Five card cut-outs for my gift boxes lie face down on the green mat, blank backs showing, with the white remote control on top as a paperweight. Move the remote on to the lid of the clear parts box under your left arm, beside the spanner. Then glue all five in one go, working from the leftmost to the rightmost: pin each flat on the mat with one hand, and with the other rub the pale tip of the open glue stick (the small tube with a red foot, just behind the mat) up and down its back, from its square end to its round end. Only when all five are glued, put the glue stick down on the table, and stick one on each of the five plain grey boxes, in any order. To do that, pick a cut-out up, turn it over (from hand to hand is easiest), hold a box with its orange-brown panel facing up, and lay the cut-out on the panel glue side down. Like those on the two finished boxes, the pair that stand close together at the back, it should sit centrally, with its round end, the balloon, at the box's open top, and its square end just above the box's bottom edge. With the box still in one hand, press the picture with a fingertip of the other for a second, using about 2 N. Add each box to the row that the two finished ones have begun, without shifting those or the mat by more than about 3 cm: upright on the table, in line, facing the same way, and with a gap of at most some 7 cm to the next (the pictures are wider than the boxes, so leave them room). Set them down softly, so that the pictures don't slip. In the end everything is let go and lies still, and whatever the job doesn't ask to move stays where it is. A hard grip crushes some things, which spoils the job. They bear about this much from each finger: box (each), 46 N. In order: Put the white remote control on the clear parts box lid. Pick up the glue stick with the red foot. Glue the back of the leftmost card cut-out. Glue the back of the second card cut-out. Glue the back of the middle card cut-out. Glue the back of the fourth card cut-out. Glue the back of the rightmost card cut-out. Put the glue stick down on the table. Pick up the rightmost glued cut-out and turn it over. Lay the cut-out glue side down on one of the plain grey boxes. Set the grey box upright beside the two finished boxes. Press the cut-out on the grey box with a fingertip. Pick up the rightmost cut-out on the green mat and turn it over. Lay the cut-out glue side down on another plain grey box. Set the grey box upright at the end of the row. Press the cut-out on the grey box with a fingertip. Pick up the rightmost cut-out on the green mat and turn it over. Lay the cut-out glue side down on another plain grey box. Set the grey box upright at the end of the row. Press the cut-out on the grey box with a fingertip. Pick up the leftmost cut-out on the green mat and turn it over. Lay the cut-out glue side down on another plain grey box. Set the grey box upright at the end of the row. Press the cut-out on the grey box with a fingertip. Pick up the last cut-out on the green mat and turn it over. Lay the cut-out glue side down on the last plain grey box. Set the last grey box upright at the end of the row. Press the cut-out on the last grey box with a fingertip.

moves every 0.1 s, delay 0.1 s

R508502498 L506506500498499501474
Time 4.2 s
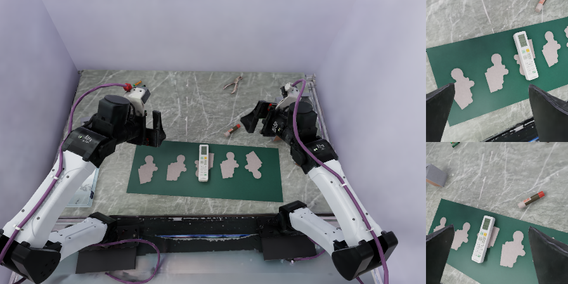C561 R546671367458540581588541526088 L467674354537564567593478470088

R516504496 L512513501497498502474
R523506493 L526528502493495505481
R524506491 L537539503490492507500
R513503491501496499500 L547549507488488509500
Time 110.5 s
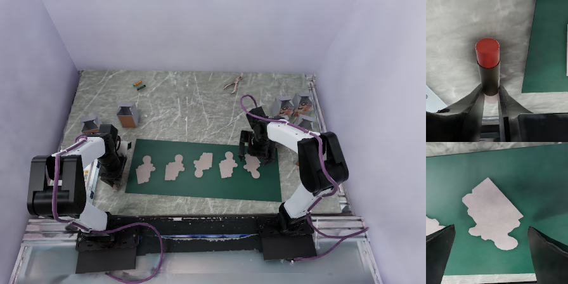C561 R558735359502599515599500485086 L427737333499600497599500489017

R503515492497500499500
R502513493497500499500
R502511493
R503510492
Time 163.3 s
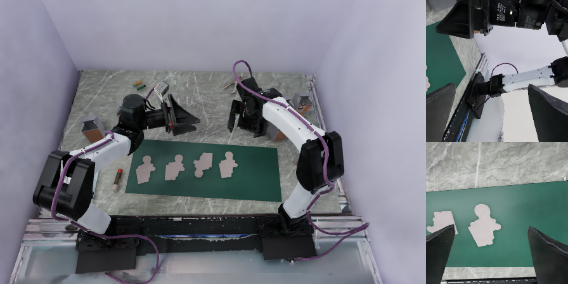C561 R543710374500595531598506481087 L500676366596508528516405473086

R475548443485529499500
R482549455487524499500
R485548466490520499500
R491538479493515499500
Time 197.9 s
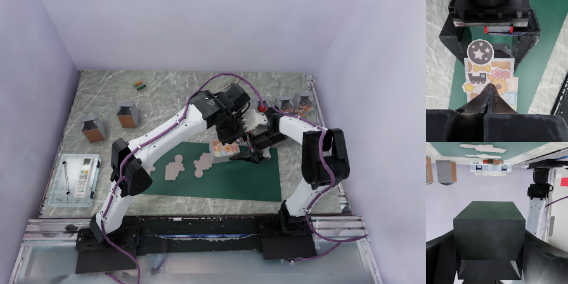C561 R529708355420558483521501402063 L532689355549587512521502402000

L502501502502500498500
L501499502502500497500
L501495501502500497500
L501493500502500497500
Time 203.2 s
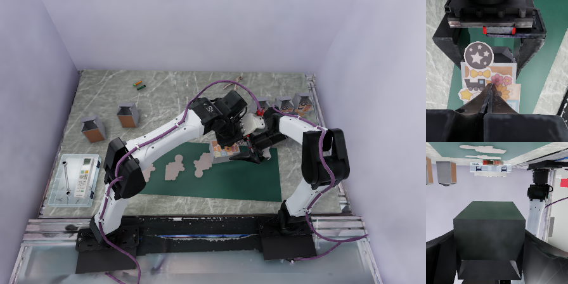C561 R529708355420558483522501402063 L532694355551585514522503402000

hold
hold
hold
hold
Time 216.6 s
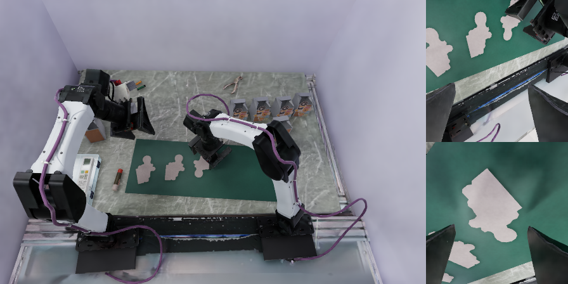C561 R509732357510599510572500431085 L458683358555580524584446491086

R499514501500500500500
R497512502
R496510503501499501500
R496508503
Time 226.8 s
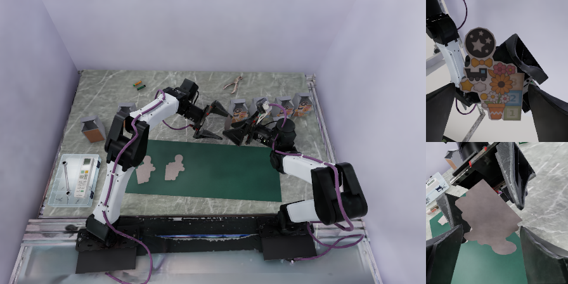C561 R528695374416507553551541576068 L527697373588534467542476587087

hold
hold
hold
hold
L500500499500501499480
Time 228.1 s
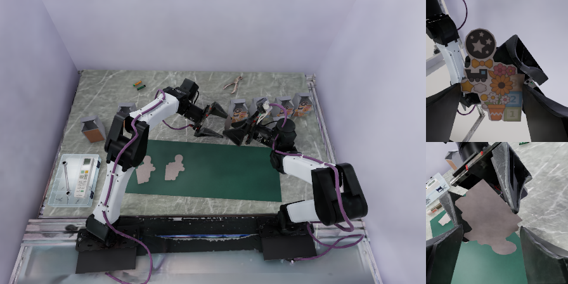C561 R528694373416506554551541576068 L527697373588534467542476587073

hold
hold
hold
hold
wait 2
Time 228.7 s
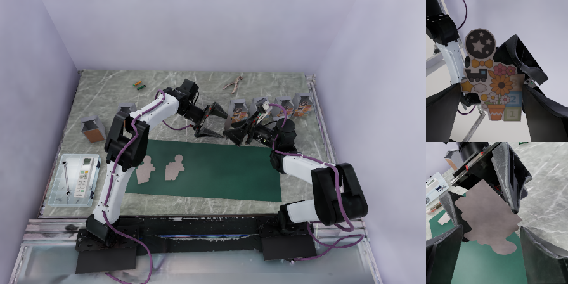C561 R528695373416507553551540576068 L527697373588534467542476587073

hold
hold
hold
R500500500500500500520
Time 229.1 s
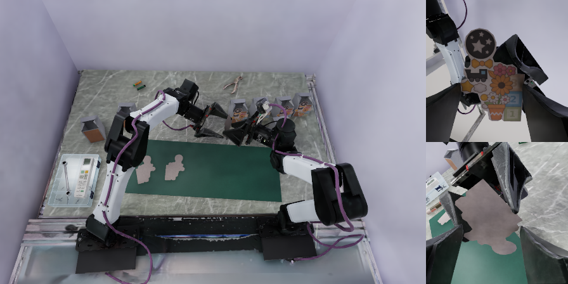C561 R528695373416507553551540576068 L527697373588533467542476587073

R500500500500500500520
R500500500500500500517
hold
hold
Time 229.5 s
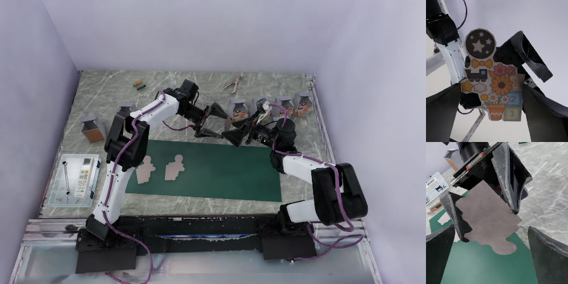C561 R528695373416507553551540576087 L527697373588533467542476587073

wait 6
R505500498
R509500495
R519499490499501499500
R528499484
R541504483494503492500
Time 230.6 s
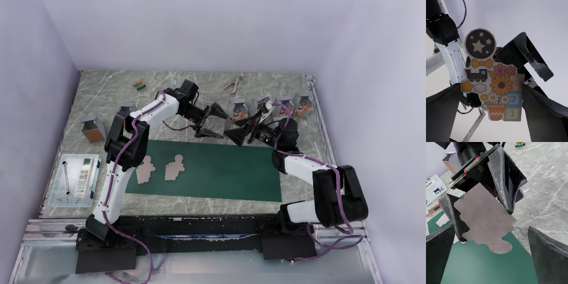C561 R532693374417505556553539575087 L527697373588533467542476588073

R549512486489504486500
R559520499481510476500
R566522510475513469500
R572527516469517463500
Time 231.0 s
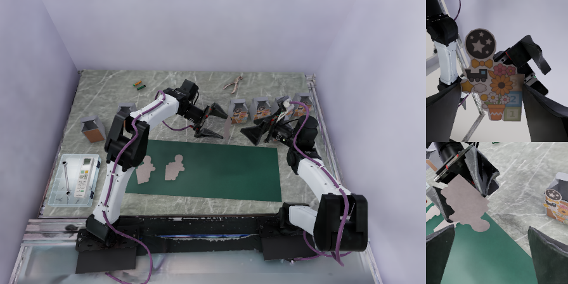C561 R548689375425516565566534567087 L527697373588533467542477588073

R581538516464521459500
R586546515461524457500
R586547511461525457500
R571547502466520464500
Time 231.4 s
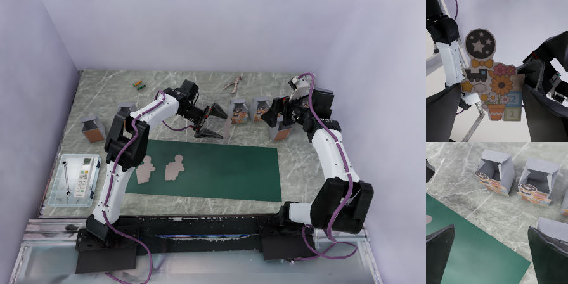C561 R570690388453553571588520543087 L527697373588534467542477588073

R559542499472517470500
R540535494480511479500
R526527494487506486500
R515516494492502492500
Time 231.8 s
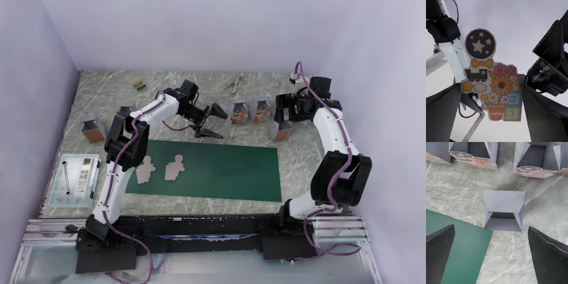C561 R586701391482578560597503525087 L527697373588534467542477588073

R508508495495500495500
R504506495496500497500
R503504495496499498500
R502504495497499499500
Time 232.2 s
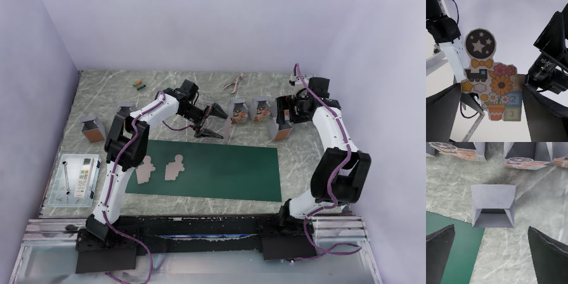C561 R588703391487580559597499523087 L527697373588534467542477588073

R501504495497499499500
R501503495497499499500
R501503496
R500502498
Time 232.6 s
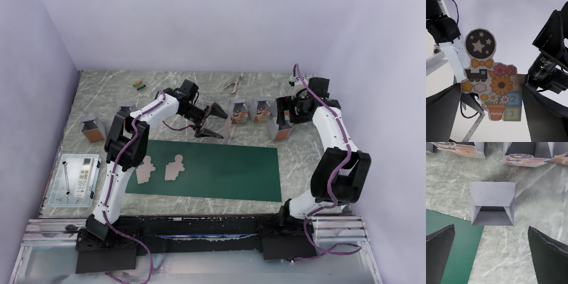C561 R589703390487581557597499523087 L527697373588534467542476588073

hold
hold
hold
hold
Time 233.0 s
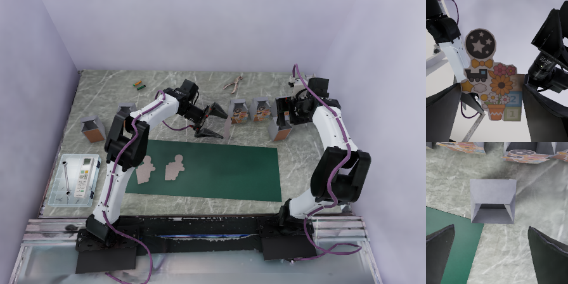C561 R589704389487582556597499524087 L527697373588534467542476588073

R500503502
R499507504
R498515508
R497523511
R497530514
R496534512
R495533511
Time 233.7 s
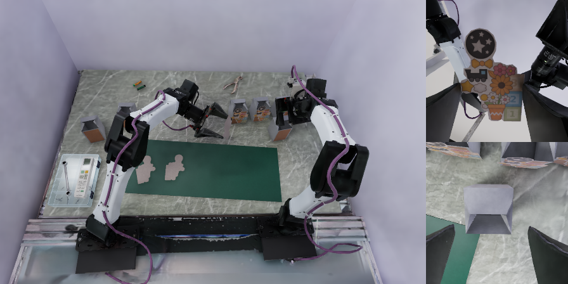C561 R589708392488582556597499523087 L527697373588534467542476588073

R494523507
R495518507
R495516506
R494518505
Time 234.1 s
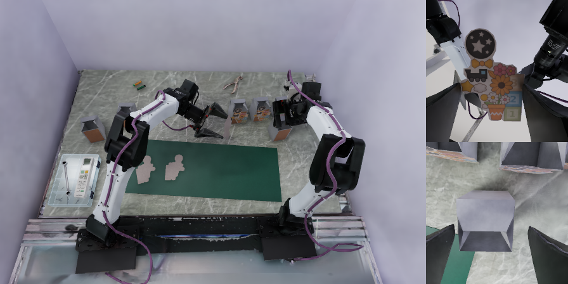C561 R589715395488582556597498524087 L527697373588534467542476588073

R494520502
R494518501
R494516501
R494516501
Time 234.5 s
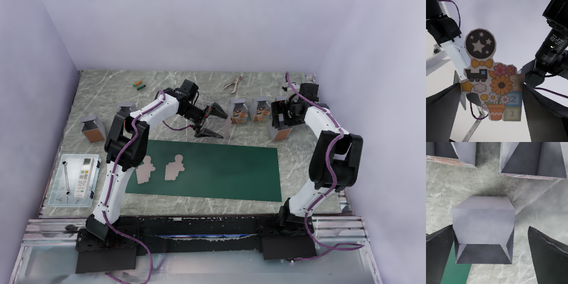C561 R589718397488582556597497524087 L527697373588534467542476588073

R494517500
R494515499
R495512498
R495510497
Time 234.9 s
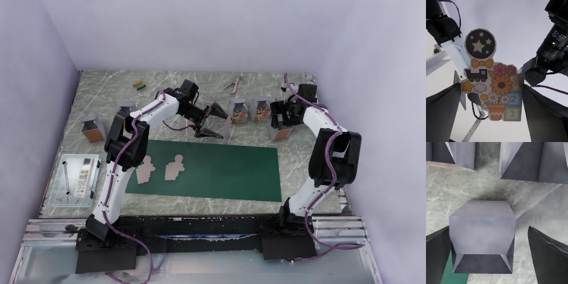C561 R589720398488582556597497524087 L527697373588534467542476588073

R495509496
R495509496
R494509495
R495508495
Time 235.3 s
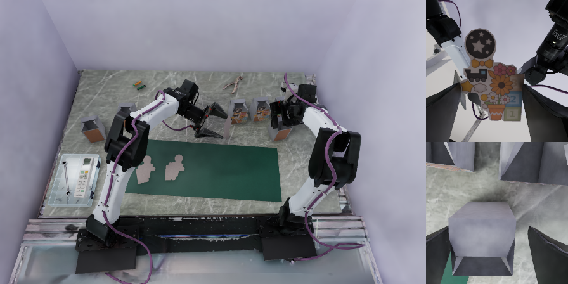C561 R589720398488581557597497524087 L527697373588534467542476588073

R497504498
hold
hold
hold
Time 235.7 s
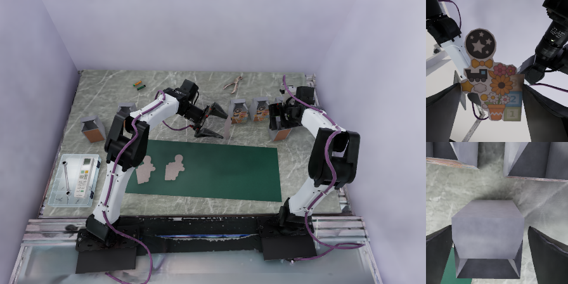C561 R587722397488582556597499523087 L527697373588534467542476588073

hold
hold
R500500499500500500466
R500500500500500500466
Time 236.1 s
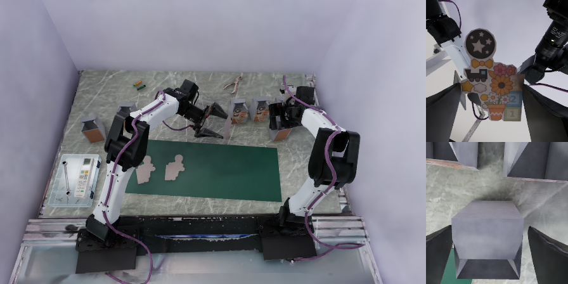C561 R587722397488582556597499523087 L527697373588534467542476588073

R500500499500500500475
R500500499500500500491
R500500499500500500491
R500500499500500500491
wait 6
R500492503
R500484507
R501470500
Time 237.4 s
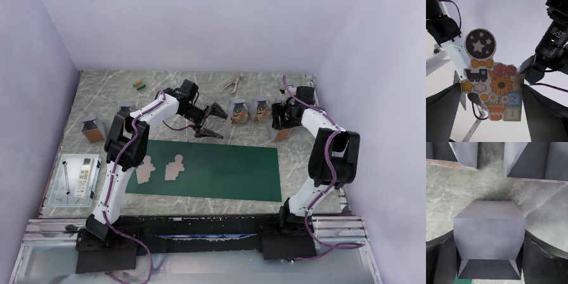C561 R587722397488582556597499523063 L527697373588534467542476588073

R501457493
R501462494
R501468496
R497474500
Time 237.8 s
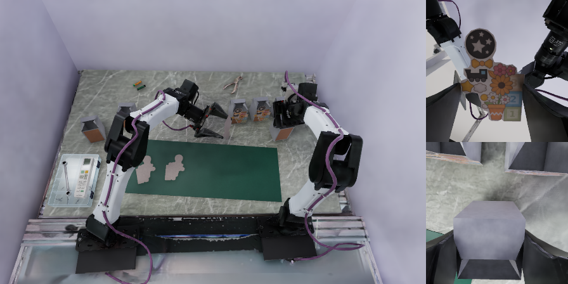C561 R587716395487583555597499523063 L527697373588534467542476588073

R494479500
R488473497
R481466496503500500490
R473457494503500501490
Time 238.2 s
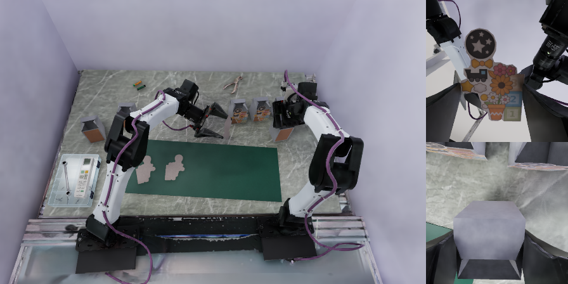C561 R585715393487584553597500524063 L527697373588534467542476588073

R468453493503501502490
R460450492499503506490 L492498498505502502500
R454450489495505510490 L484497496509504504500
R445449486489507515490 L466494492519509508500
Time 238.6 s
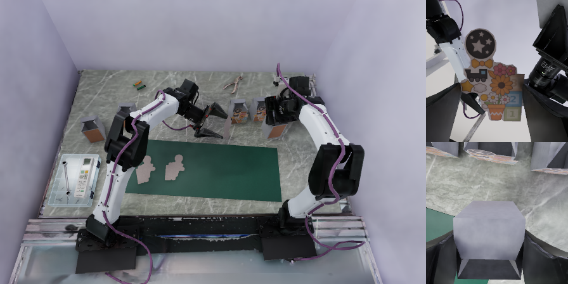C561 R574705391484583553597502525062 L527697373588534466543475587073

R439451482484509519490 L451495488527513511500
R434458476477511522490 L432495483536516515500
R429467471471512525490 L421496478541519519500
R428473463464513526490 L416496473545522521500
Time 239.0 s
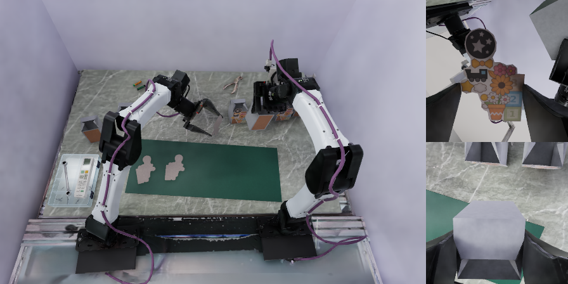C561 R556689390474584547596519519062 L515692372582550471553456573073

R426473458461514526490 L415498472546524522500
R428475455457517526490 L415504472545525524500
R430478453454518525490 L415509476544525525500
R435485454450520522490 L415510480544525525500
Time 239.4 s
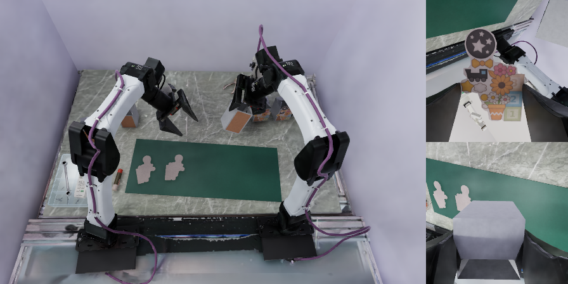C561 R534683382458588524590544498062 L491683365567573488571440535073

R439490457448520520490 L415508484544525525500
R445498462446521517490 L429505489544527524500
R450504467445521515490 L444502495544529523500
R456513476445521511490 L479498503540534521500
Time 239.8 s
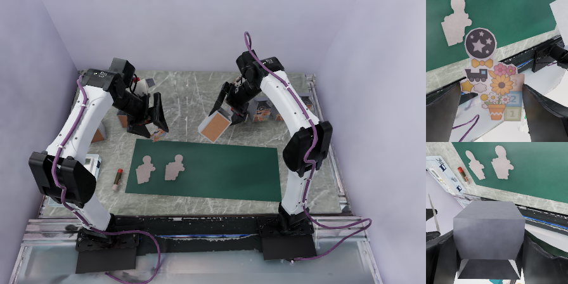C561 R518683372447585498580549465063 L471680358553584509585447499073

R460524481444520508490 L507495508536538521500
R466532487446518505490 L539492514531542520500
R470535491450517503490 L557489518529543519500
R477526496461514503490 L559494524526537516500
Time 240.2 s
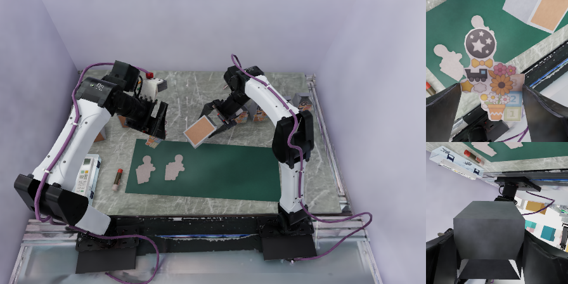C561 R506694367439572468566524428063 L473672354546585526580473446073

R482517498469511503490 L555507527521530515500
R488503498479507504490 L541524528514519513500
R491495497486504504490 L532532530510512511500
R494491496490503504490 L521533528506505507500
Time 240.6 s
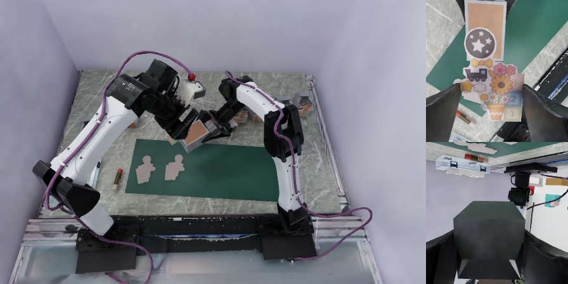C561 R502703368435563457558505419063 L489670356546585528559494420073

R495490496492502503490 L516531525504502505500
R495490496493501503490 L511528520502501504500
R496491495493501503490 L508525516501500504500
R497492495494501503490 L507522513500500504500
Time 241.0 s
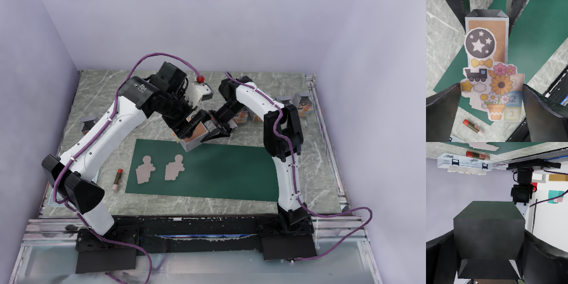C561 R501702368434561457557504418063 L493673360545584530557499418073

R498494497495501502490 L506521511500500504500
R499496498497500501490 L505521510499500504500
L505521510499500504500
L504520509499500504500
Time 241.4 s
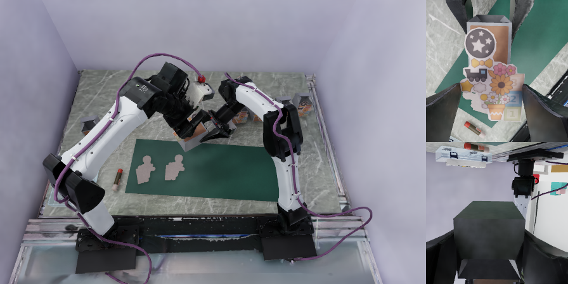C561 R500701367432557454556501417063 L493675361545584531557500418073

L503513506
L501505503
L500498501
L500497500
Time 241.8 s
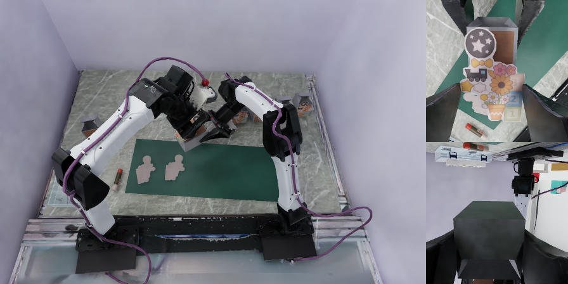C561 R500700367432557454556500417063 L494680363542586530557501418073

L499497499
L499498498
L499497498
L499498498
L499498498
L499498498
L499498498
L499498498
L499498498
L499498498
L499498498
L499499499
hold
